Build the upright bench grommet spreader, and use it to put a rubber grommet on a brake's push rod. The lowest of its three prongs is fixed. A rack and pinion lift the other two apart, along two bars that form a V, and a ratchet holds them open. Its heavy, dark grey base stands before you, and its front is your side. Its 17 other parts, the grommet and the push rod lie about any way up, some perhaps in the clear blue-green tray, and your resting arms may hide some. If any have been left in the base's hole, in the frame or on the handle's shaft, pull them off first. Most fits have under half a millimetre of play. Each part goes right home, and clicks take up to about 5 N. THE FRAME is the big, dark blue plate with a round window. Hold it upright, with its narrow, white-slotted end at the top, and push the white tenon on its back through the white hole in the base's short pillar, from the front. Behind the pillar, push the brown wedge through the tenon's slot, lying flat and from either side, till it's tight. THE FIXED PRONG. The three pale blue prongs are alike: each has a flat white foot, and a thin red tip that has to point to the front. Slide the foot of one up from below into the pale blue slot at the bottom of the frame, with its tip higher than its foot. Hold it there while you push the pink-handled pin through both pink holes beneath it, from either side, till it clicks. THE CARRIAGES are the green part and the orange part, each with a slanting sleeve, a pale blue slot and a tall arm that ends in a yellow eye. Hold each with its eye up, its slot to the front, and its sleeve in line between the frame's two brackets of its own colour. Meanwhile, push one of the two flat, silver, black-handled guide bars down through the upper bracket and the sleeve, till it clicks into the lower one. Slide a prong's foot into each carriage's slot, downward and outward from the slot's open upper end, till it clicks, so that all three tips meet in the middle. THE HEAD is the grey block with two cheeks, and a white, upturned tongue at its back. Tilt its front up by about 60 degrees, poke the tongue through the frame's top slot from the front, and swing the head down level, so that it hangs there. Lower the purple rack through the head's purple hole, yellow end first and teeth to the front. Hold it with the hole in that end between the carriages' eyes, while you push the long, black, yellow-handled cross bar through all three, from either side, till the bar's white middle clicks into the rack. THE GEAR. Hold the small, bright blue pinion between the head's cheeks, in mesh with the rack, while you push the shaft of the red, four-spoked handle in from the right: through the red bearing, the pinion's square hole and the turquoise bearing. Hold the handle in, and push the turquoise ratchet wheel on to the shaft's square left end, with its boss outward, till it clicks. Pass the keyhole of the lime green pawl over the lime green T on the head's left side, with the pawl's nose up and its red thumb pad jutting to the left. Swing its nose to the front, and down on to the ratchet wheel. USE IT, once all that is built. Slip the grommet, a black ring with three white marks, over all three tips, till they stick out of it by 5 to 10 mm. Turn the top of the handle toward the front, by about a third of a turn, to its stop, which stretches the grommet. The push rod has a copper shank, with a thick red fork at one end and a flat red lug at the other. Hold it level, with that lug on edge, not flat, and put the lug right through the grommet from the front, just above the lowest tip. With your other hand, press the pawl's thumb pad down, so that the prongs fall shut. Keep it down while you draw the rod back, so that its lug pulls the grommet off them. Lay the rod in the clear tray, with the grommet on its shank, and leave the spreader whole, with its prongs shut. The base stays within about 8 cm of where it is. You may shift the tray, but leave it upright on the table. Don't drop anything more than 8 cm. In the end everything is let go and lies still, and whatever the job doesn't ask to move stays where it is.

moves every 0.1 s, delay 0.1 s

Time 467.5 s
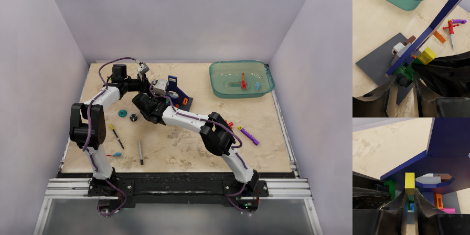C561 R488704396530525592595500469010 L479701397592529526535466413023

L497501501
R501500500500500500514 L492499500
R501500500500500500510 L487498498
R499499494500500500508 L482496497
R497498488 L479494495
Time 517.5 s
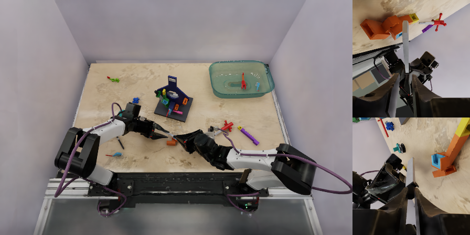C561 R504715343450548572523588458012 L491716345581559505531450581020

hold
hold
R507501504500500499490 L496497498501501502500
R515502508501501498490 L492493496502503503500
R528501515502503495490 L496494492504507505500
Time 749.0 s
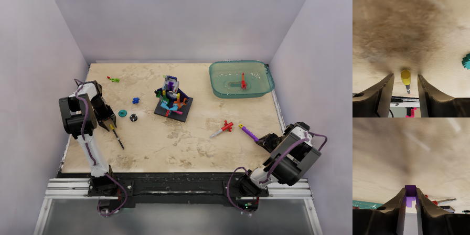C561 R604733342482597519427500432016 L416740365513597479585500553037

hold
hold
hold
hold
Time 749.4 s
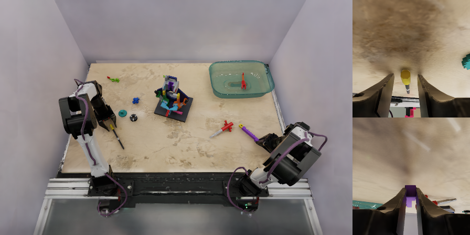C561 R604733342482597519427500432016 L416740365513597479584500554037

hold
L500499500500500500464
L499499500500500500464
L499499500500500500476
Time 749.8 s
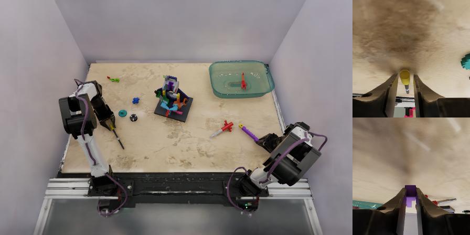C561 R604733342482597519427500432016 L416740365513597480584500554018

L499499500500500500489
L499499500500500500489
L499499500500500500489
L499493500
L499488500
L499482500
L499477500
L499479500
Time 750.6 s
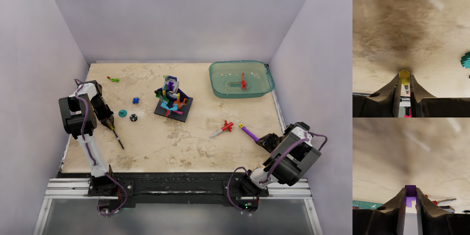C561 R604733342482597519427500432016 L416739365513597479584500554013

L500482499
L500485498
L500486499
L499486500
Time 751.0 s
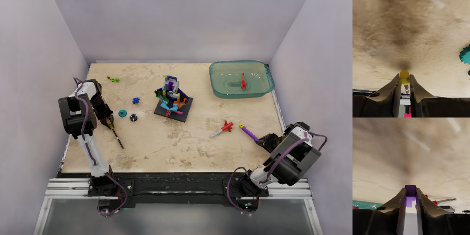C561 R604733342482597519427500432016 L416737365513597478584501554013

L499486501
L499487501
L499489502
L499494501
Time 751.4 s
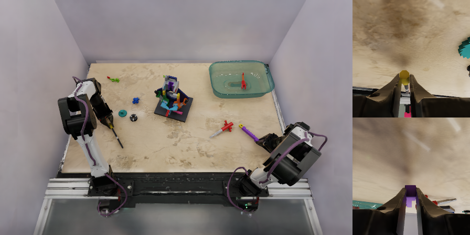C561 R604733342482597519427500432016 L416735365513597479584500554013

hold
L500502500
L500503500
L500503500
L500503500
L500503500
L500503500
L500503500
L500503500
L500503500
R500493500 L504491500502501500490
R500486501 L508480501503502499490
R499473504502497499490 L520467501508505498490
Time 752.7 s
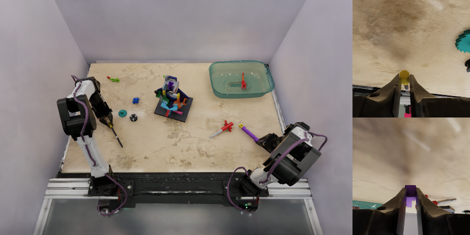C561 R604733342482597519427499432016 L416733365513597480584500554013

R498460507504495497490 L532455502513508496490
R491454511508488494490 L544448502519511494490
R484454514510483492490 L550450499520513492490
R476461515511479492490 L549460495517512491490
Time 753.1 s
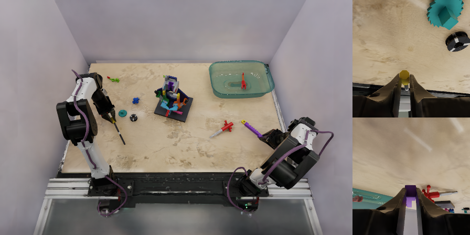C561 R606724344486596522429506429016 L424721367514599492588491548013

R475467515511478493490 L546470498515512490490
R481476511509483495490 L535482500511510492490
R482476512510482494490 L536483503511510491490
R481474514512481492490 L537481506513510491490
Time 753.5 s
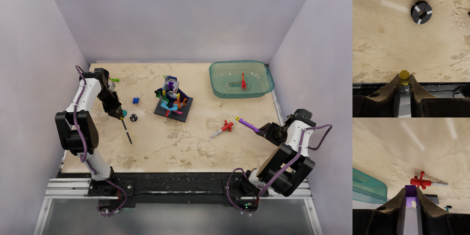C561 R599716348487595527444515419016 L436711366521598503591479536013

R483476513511483493490 L532483506512509492490
R482473514513482492490 L536479508514510491490
R482472515514482492490 L538476510515510489490
R484476514512484493490 L532481510513508491490
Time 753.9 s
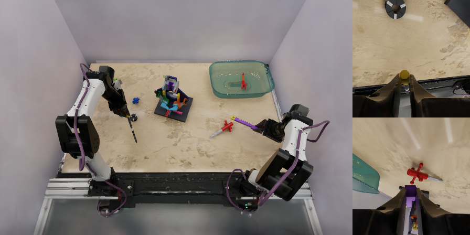C561 R595711350487594532458525413016 L445706367528596510592471527013

R482473515514483492490 L536476512514509490490
R481471516515481491490 L538472514515509489490
R484474515514484492490 L533474514514508490490
R483470516516482492490 L537469516516509488490
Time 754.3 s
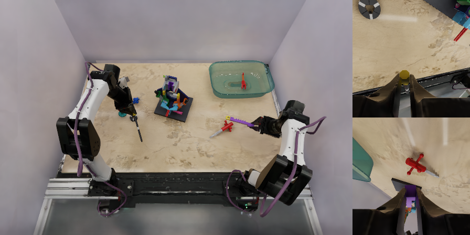C561 R589707353487592537474533409016 L453702368535593513591463517013

R482469517517482492490 L539466517517509487490
R485472516516484492490 L534469515515508489490
R482469517518482492490 L539465515516509487490
R481468517519481492490 L541463514516509486490
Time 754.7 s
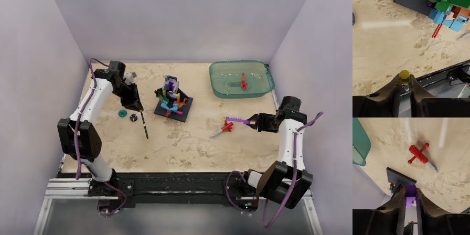C561 R584702354485589543489541410016 L462697370544588518589455507013

R484471516517484492490 L536467513514508488490
R482468517518483492490 L540463513514509487490
R481466517519482492490 L542461512514509486490
R483468516518484493490 L538466512513508487490
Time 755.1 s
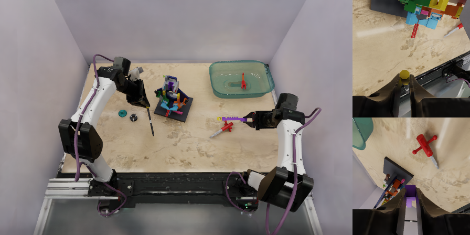C561 R579698356482586548504549413016 L470691371552583521585448496013

R481466516520482493490 L542467510512510486490
R480465515520482492490 L543467509511510485490
R481466514519483493490 L540469510511510486490
R478462515521481492490 L544468510511511485490
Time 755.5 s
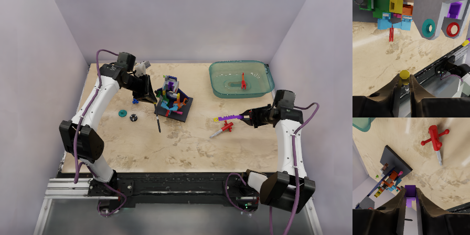C561 R574693358479582552519556420016 L480682372561576523579441484013

R476459515523480492490 L547469508510512484490
R472456515524477492490 L538475508508509487490
R470453515526476492490 L528481508507506489490
R471452515526475492490 L517487508505503492490
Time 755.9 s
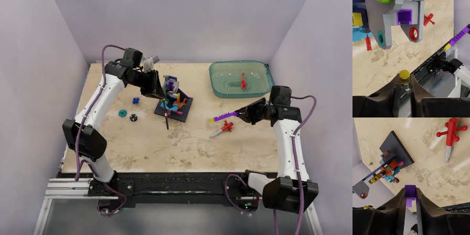C561 R567687359473577557536563432016 L489676372569569521572435474013

R471452514526475491490 L512490509505502494490
R470451514527475492490 L511491509505502494490
R469453515527475492490 L511491509505502495490
R469455516526476492490 L510492508505502495490
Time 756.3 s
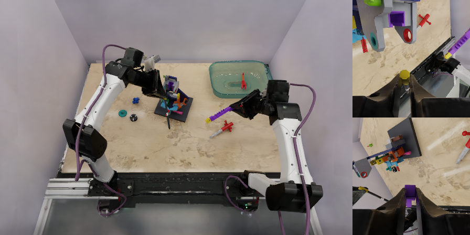C561 R559677361464570562554570453016 L491675372571567521570434473013

R469456517525476492490 L508494506504501496490
R469454517526476492490 L505496503502501498490
R469453517527476493490 L503499501
R470455517526477494490
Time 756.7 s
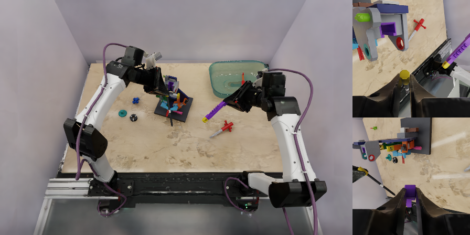C561 R551668363455563563567571477016 L493673374574563522567432470013

R473459516525479495490
R476463515523482496490
R482470512519487497490
R484470511518489498490
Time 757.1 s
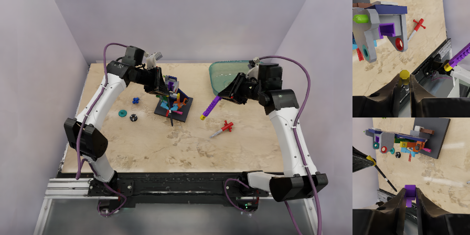C561 R545662366447557562573569499016 L493674374574563522567432470013

R485471511517490499490
R485471511517490499490
R484472511516491499490
R485472511516491500490
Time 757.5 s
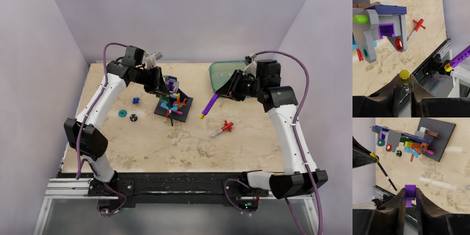C561 R542660367443555561574566508016 L493673375574563522567432469013

R485472511515492500490
R486472511515492500490
R487474510515493500490
R489477507513494501490
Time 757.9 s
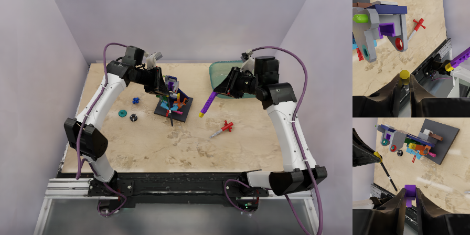C561 R540657368441554560575565515016 L493673374574563522567432470013

R491479506512496502490
R492479507511496502490
R492479507511497502490
R492479507511497502490
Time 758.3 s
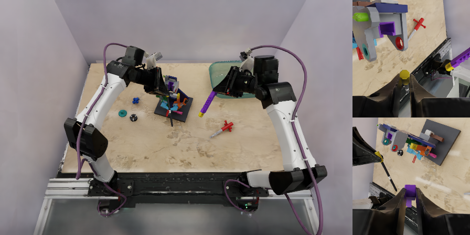C561 R539657368440553560575564518016 L493674374574564521567432470013

R493480507511497502490
R496484506509498502490
R498488505506499501490
R500493502504500501490
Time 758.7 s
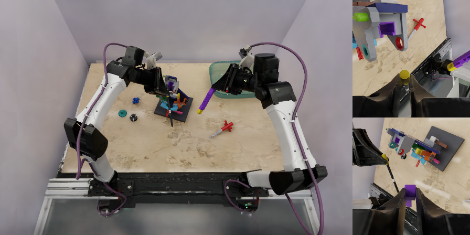C561 R537653370438548562573564524016 L493674374574564521567432470013

R500496501
hold
R501502498
R501503498
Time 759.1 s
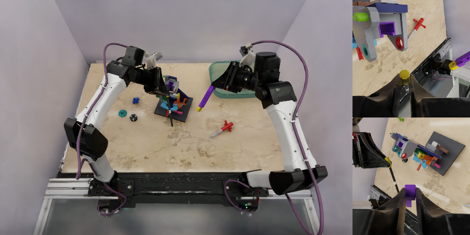C561 R537651371437545564573563527016 L493674374574564521567432470013

R501503498
R501503498
R501503498
R501503498
R501503498
R501503499
R501503499
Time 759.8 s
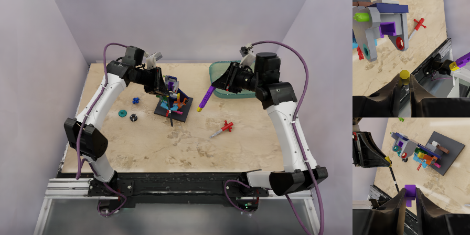C561 R537651370437545564573563527016 L493674374574564522567432470013

R491495504504495497490
R482486508509489495490
R473479512514484493490
R469475517517481493490
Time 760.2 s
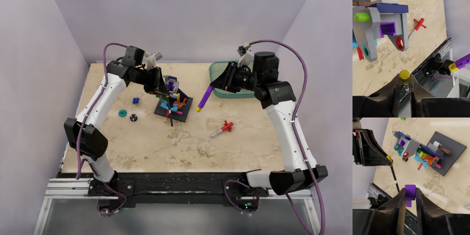C561 R535650371435544562572561533016 L493674374574564522567432470013

R468480518518480492490
R467481518519479492490
R465482519520479492490
R464482519521479493490
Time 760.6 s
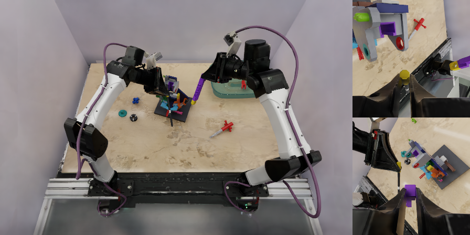C561 R525643376427539556568549555016 L493674374574564522567432470013

R465485518521481493490
R467487517520482494490
R470489516519484495490
R474490515517486496490
